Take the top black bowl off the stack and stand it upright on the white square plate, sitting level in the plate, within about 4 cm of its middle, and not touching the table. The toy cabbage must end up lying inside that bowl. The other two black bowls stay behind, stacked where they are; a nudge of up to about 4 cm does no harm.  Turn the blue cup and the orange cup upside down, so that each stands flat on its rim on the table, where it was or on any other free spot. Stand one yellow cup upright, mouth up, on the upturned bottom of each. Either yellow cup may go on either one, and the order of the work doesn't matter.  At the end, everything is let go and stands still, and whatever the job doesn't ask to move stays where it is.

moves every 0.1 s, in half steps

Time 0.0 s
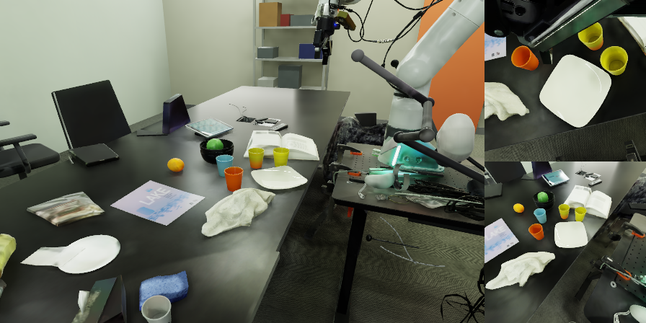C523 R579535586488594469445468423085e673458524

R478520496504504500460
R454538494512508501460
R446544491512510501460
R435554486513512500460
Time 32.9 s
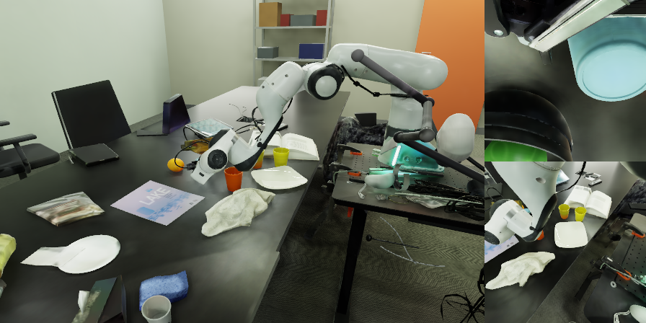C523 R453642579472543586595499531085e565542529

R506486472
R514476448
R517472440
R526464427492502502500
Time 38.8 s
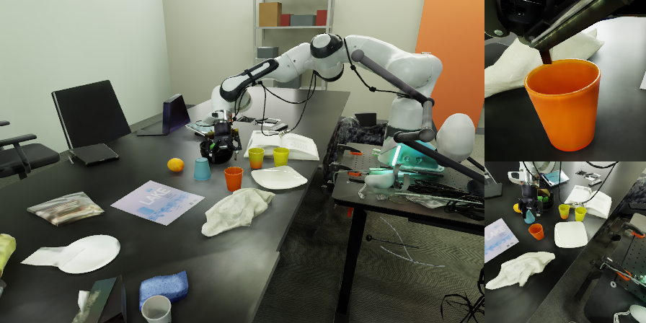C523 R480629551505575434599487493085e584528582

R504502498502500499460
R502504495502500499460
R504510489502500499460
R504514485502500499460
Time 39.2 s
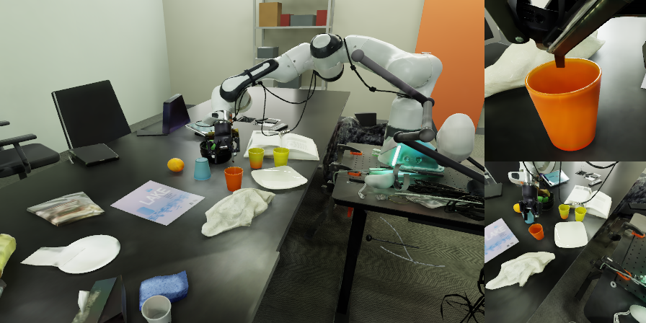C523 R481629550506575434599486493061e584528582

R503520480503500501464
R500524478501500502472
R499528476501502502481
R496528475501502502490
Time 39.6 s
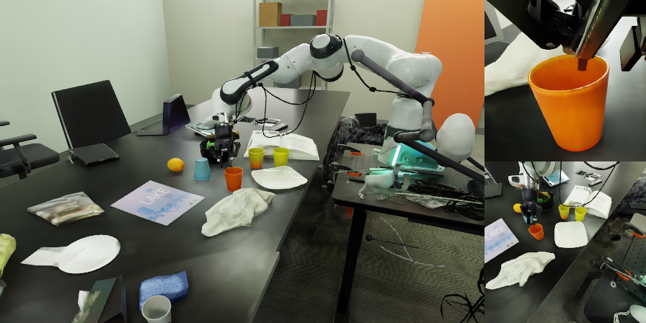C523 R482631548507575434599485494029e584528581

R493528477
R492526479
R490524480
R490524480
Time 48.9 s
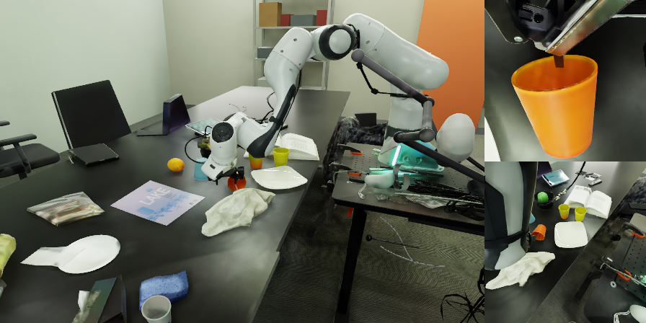C523 R482642537498581559600500504071e569511525

R531434527444496490519
R538446535443494489510
R540456534443494489500
R539464528444492490500
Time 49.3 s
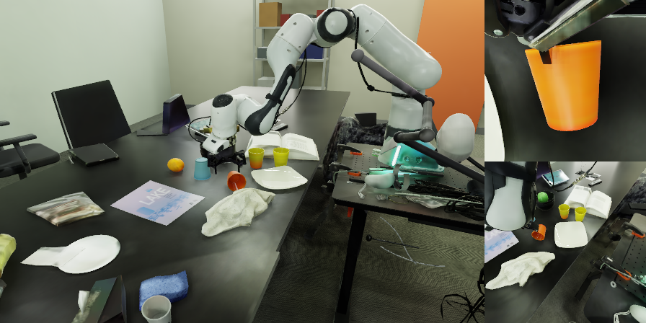C523 R483636543500593538600498505085e573501539

R534468523443492493500
R530474520443492493500
R526476520443492493500
R522482522443492493500
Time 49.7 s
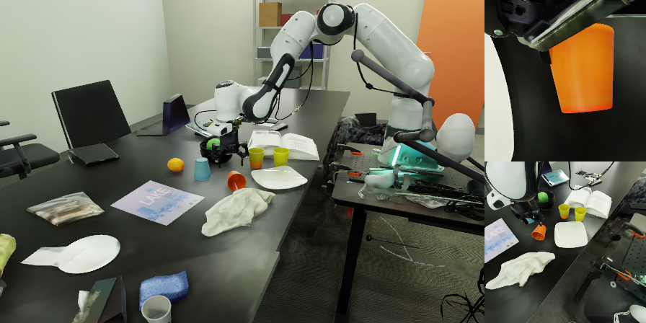C523 R487633551503600507600496508085e580499557

R517488520444490495500
R513500516442490496500
R511508512441490494500
R503514510441492494500
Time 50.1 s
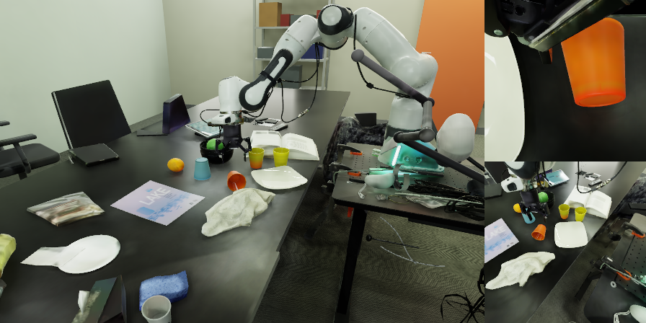C523 R490633557505598482599497510085e585502571

R495516507441492494500
R489512496453492497500
R485514492456492498500
R486512485461492497500
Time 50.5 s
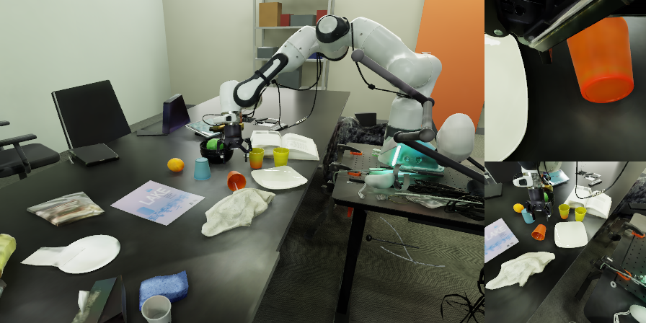C523 R491636560507592462599498512085e587511580

R485510483461492497500
R486506485466492499500
R487506487466494499500
R488506490466494499500
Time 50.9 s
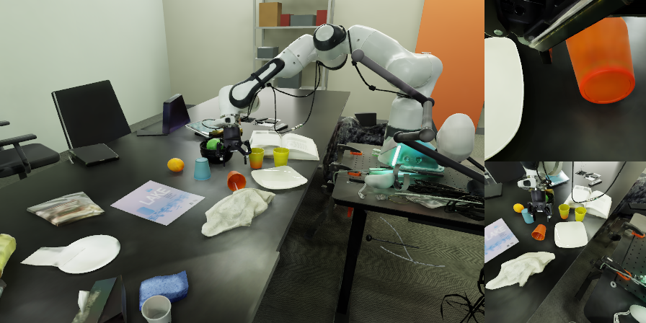C523 R491638561509587451599498514085e587520583

R488506490463494498500
R488502490469494500500
R489498488476494501500
R489494483483494502500
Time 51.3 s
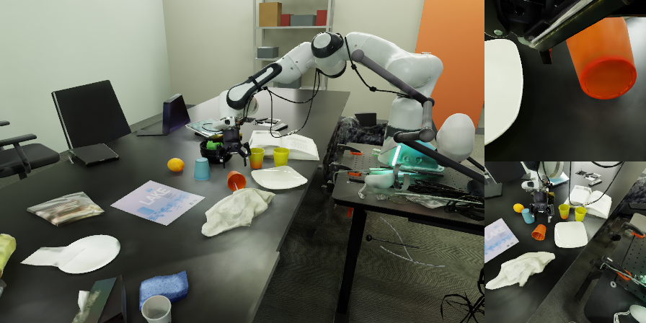C523 R491640562510581443599498514085e587526584

R491488482487494502500
R493484481487494502500
R494484483489494501500
R494488488492496502500
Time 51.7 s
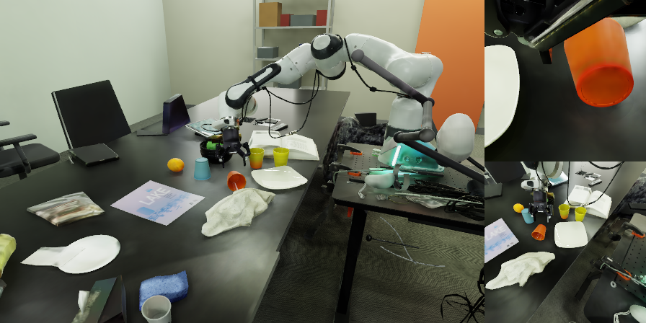C523 R490639560510579440599499515085e586528584

R495496491
R497500495
R501504497
hold
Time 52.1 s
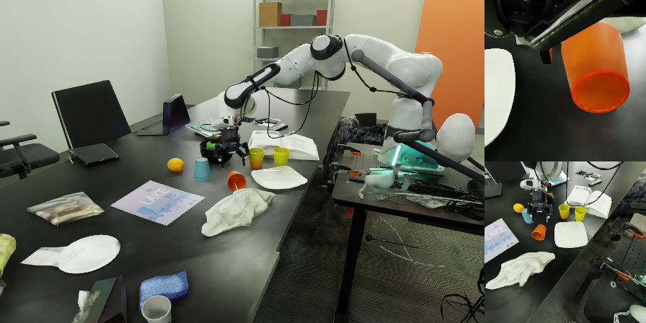C523 R489638559510578438599500516085e586528583

R502502504
R502500504
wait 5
R504518487502498499500
R504532473502496499500
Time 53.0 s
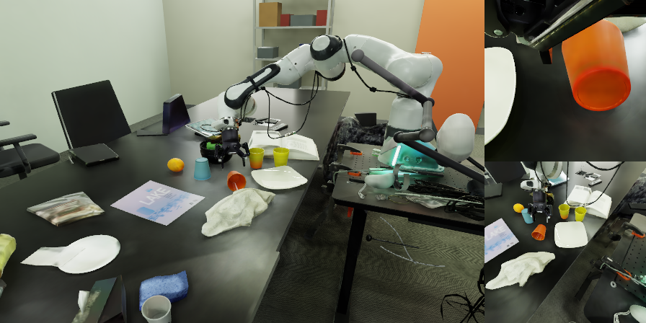C523 R490639559511578438599500516085e586529583

R505540466
R503544462
R500542469
R499538476
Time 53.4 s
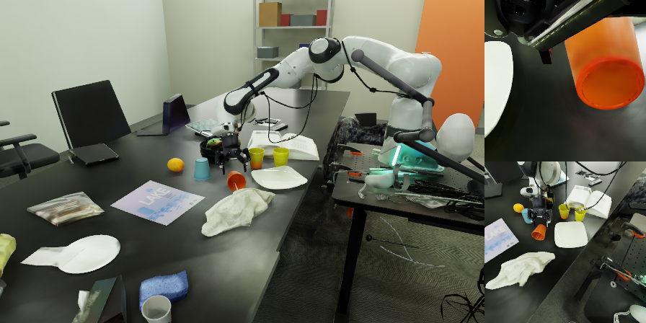C523 R491644554513578438598498518085e584531582

R497532481
R497526486
R497524486
R499522485
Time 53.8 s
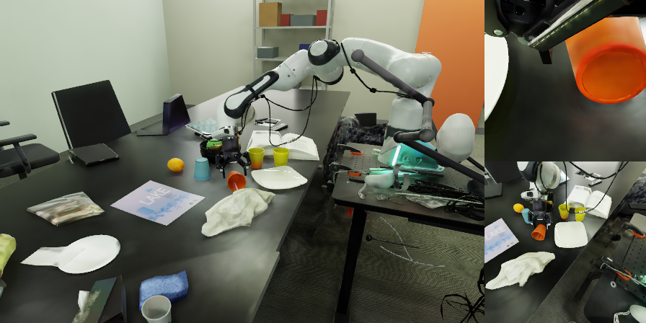C523 R491647552513577438598498518085e583533581

R498524483
R499522485
R498518487
R498514492
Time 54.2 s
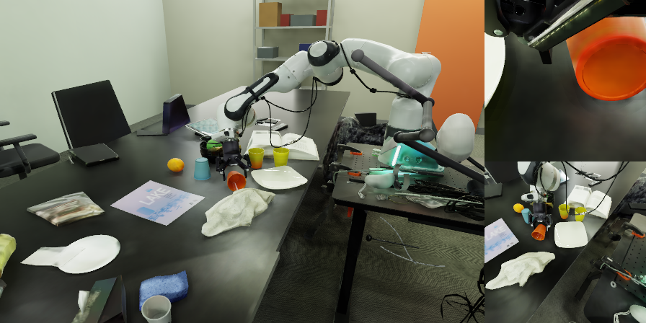C523 R491649550513577438598498518085e583534581

R497510495
R496508497
R498506496
R501504497
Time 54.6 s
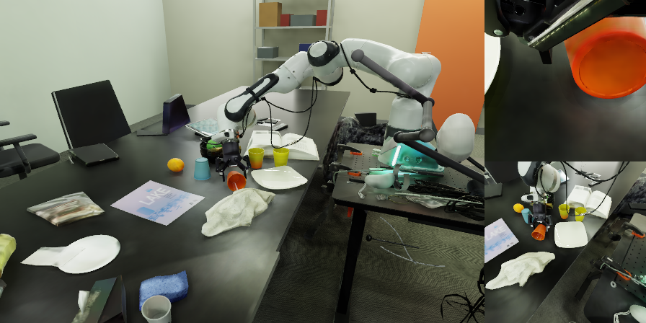C523 R491650550511578438598499518085e583534581

hold
hold
R503498505
R503498505
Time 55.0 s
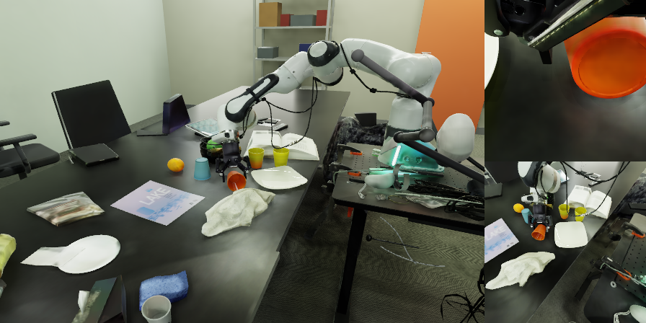C523 R491651549511578439598500518085e583534581

R503498505
R502498504
hold
hold
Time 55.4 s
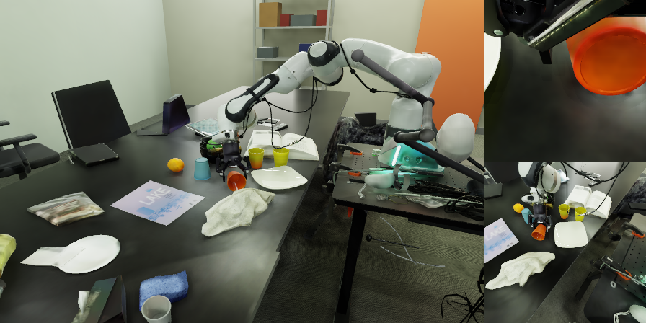C523 R491651550511578439598500518085e583534581

hold
R501496497
R501496497500498500460
R501496497500498500460
R501496497500498500460
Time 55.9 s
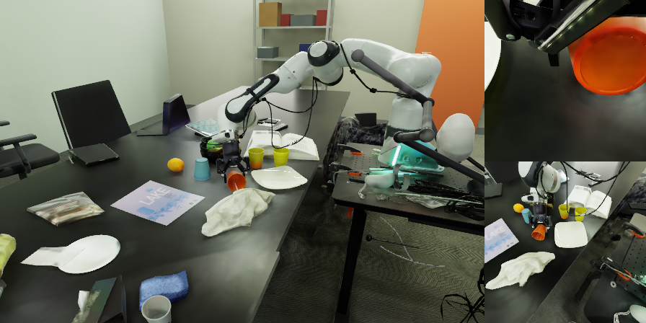C523 R491651550511579439598500518074e583534581

R502496499500498500460
R502498499499498498460
R502498499499500498460
R502498499499500498460
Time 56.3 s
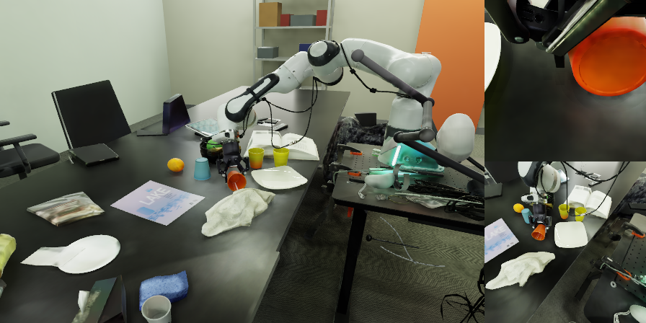C523 R491650550511579439598500518066e583533581

hold
hold
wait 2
R499470503
R497440504502500499490
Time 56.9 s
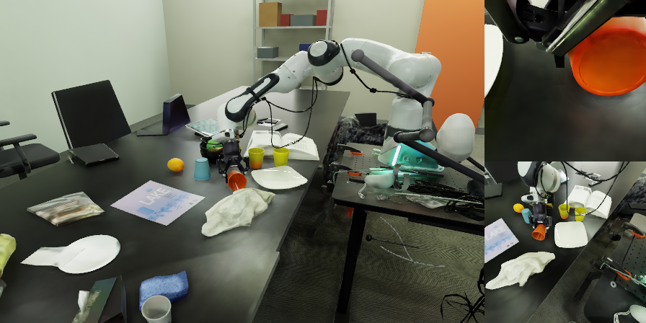C523 R491649550512578439598500519066e583532581

R500414513517504498490
R506398521532508497490
R513408529545512495490
R518424536556514496490
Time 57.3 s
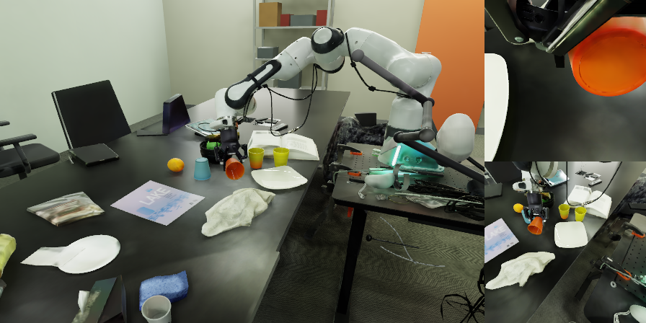C523 R489636553511585449599497517066e585519580

R523450540561516496490
R523468542561516496490
R521480541561516496490
R516484541560516499490
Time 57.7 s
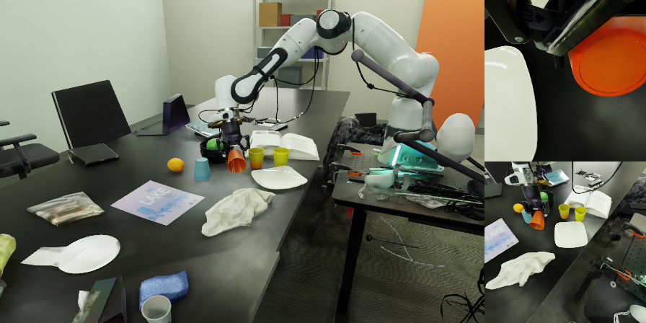C523 R492630558513596474599490510066e585504572

R509488540559516502490
R506488539559516502490
R506490538557516502490
R503492537557516502490
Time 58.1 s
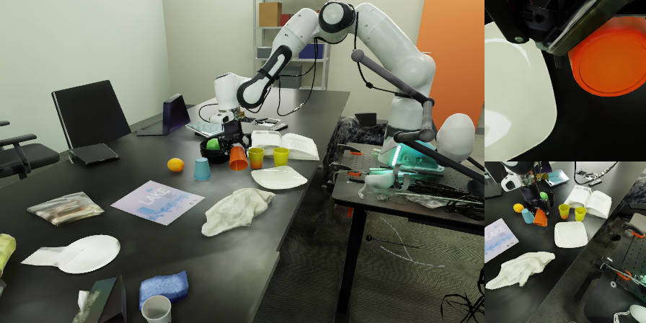C523 R494629565515599503599485500066e583497562

R499494534555514503490
R498496532556514505490
R500498531555514503490
R503500532555514503490
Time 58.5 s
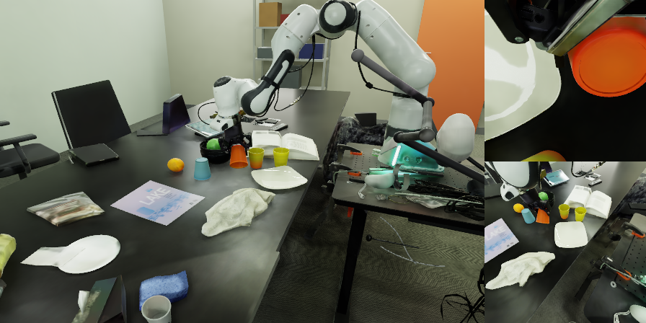C523 R495628571516594530599486491066e580494552

R503500532555514502490
R500500531555514502490
R496504531555514502490
R490510530555512502490
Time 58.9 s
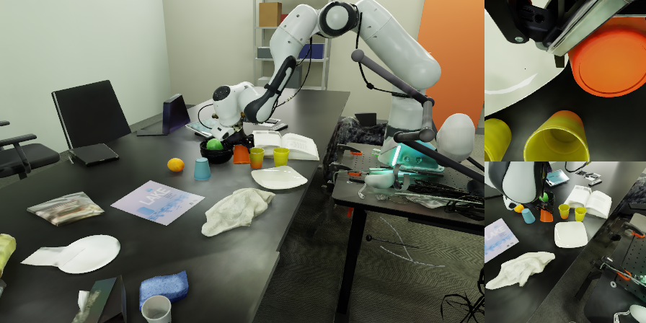C523 R498627576520584550598488482065e577495543

R486522530555512502490
R483530529557512502490
R481544530557512502490
R480554530557510502490
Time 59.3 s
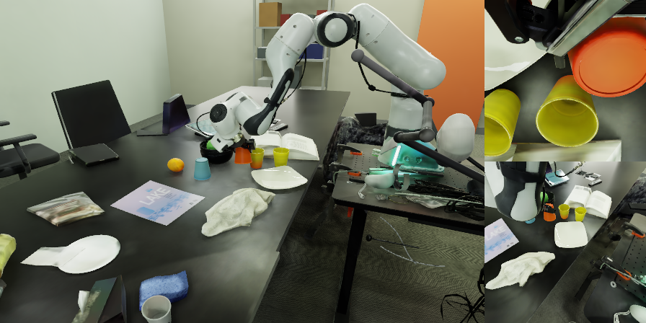C523 R501627582526564572596493472065e572503534

R475564522542506503490
R473568514530504505490
R472564507519502506490
R475554504513502504490
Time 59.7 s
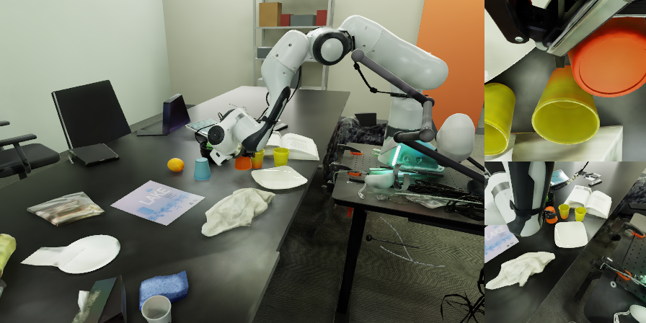C523 R501633584528554580595496469065e568514529

R476544501509500504490
R479534497507500505490
R479534495505498506490
R483536493504498504490
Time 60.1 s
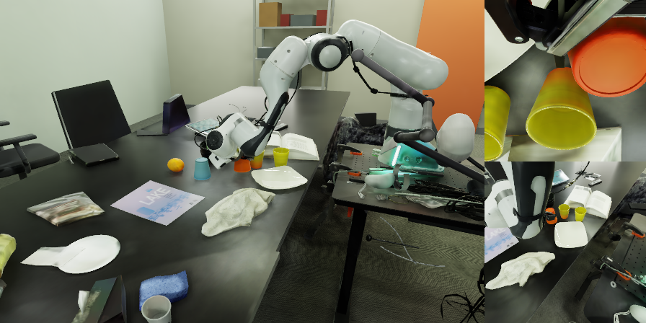C523 R500636585528552581595497468065e567519529

R483538493504498504490
R485540492504498504490
R485536492504498504490
R485532492504498504490
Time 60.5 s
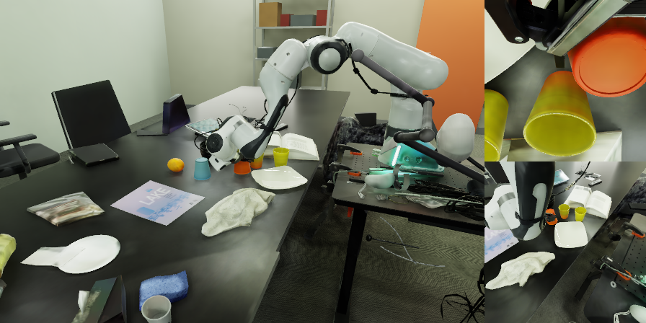C523 R499639585528551581595497469065e567521529

R485526492504498504490
R485524492503498505490
R487522491503498505490
R487522493503498505490
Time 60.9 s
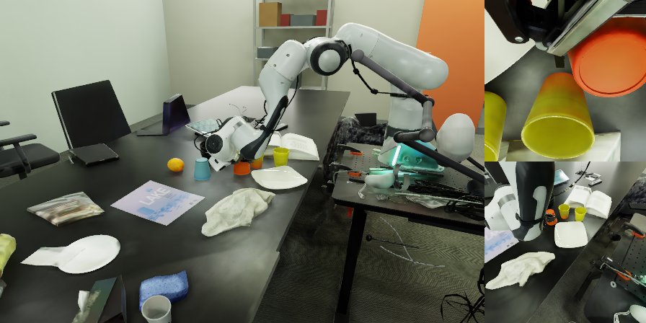C523 R499639585528551581595498469065e566522528

R489520492
R491518496
R495510498
R496504500
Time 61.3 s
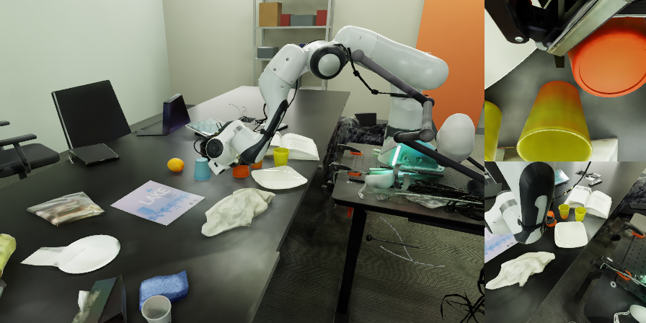C523 R498642584527550582595500470065e566524528

hold
hold
hold
hold
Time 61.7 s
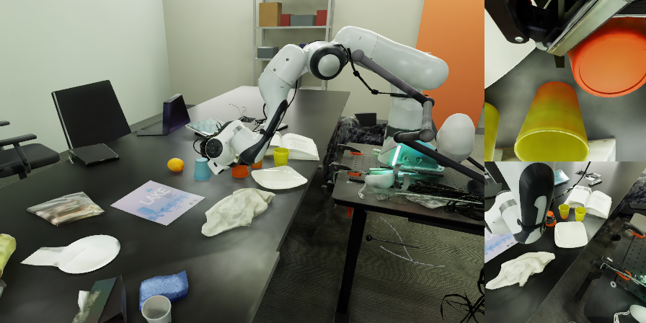C523 R497642584526550582595500469065e566525528

hold
hold
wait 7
R504500498499500498520
R504500498499500498520
